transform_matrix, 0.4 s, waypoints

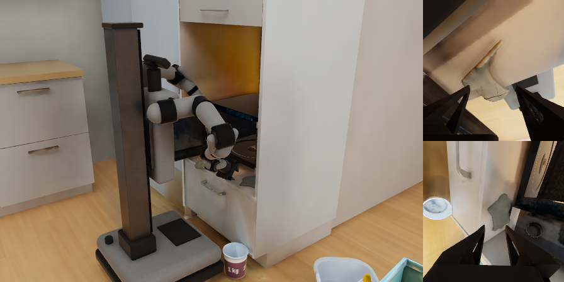R 300 -170 73, 73 15 -67, 65 15 74, 41. L 381 123 59, 0 0 -100, -46 -89 -1, 89. Camera -739 -1424 840, 55 76 -34, 81 -58 0
right matrix: -0.213 0.653 0.727 0.300 0.977 0.149 0.153 -0.170 -0.009 0.743 -0.669 0.073; gripper: 0.041
left matrix: 0.889 -0.458 0.004 0.381 -0.458 -0.889 0.005 0.123 0.001 -0.006 -1.000 0.059; gripper: 0.089

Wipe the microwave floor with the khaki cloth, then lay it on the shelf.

right matrix: -0.213 0.653 0.727 0.300 0.977 0.148 0.153 -0.170 -0.008 0.743 -0.670 0.073; gripper: 0.042
left matrix: 0.932 -0.363 -0.006 0.371 -0.363 -0.932 0.002 0.160 -0.006 0.000 -1.000 0.070
